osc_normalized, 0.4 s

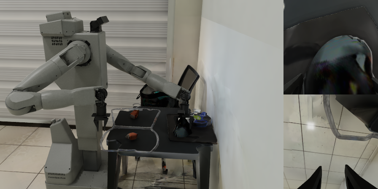R 212 -414 135, -1 -19 -98, 99 14 -4, 33. L 707 -170 51, -3 -50 -87, -96 26 -11, 85. Camera 589 -1689 830, -10 93 -34, 99 11 0

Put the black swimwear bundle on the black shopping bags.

[0.000, 0.000, 0.000, 0.000, 0.000, 0.000, 0.24, -0.011, 0.018, 0.197, -0.003, 0.002, -0.002, -0.95]
